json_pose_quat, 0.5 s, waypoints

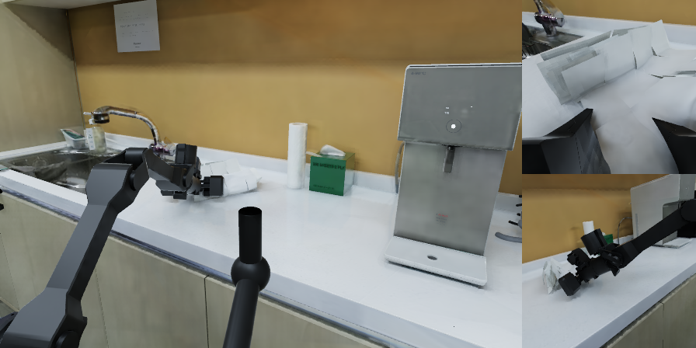R 626 295 19, 79 45 -41, 50 -87 1, 45. Camera -128 -426 381, 81 51 -29, 54 -84 0
{"arm": {"position": [0.626, 0.295, 0.019], "rotation": [0.138, -0.810, -0.220, -0.525], "gripper": 0.045}}

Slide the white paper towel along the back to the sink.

{"arm": {"position": [0.631, 0.315, 0.010], "rotation": [0.145, -0.813, -0.231, -0.515]}}
